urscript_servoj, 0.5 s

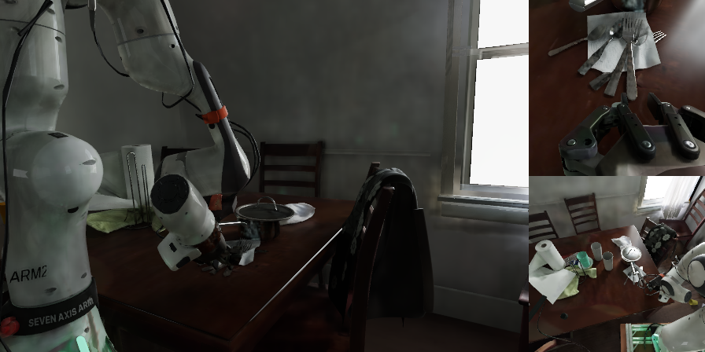R joints 10 5 -11 -164 138 143 13, 375 50 41, 58 38 -72, 55 -84 0, 35. Camera -128 -609 430, 70 69 -20, 70 -72 -5
servoj([0.1824, 0.0940, -0.1871, -2.8679, 2.4078, 2.5013, 0.2339])
rq_move(154)

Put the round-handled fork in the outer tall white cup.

servoj([0.2065, 0.1391, -0.1651, -2.8215, 2.4662, 2.5163, 0.2277])
rq_move(155)
